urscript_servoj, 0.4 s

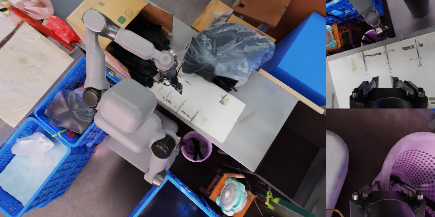R joints -94 82 31 65 -14 -8 4, 131 -334 -474, 44 -18 -88, 23 -93 30, 14. L joints 125 62 -104 -116 -11 -21 49, 306 -108 160, -8 -43 -90, 24 87 -43, 26. Camera -9 -201 1372, 14 10 -98, 56 -83 0
servoj([-1.6457, 1.4295, 0.5325, 1.1417, -0.2375, -0.1322, 0.0718]) # right
rq_move(214) # right
servoj([2.1744, 1.0825, -1.8113, -2.0164, -0.1986, -0.3735, 0.8466]) # left
rq_move(178) # left

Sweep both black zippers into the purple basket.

servoj([-1.5607, 1.4033, 0.4473, 1.0193, -0.1383, -0.1189, 0.1567]) # right
rq_move(255) # right
rq_move(176) # left
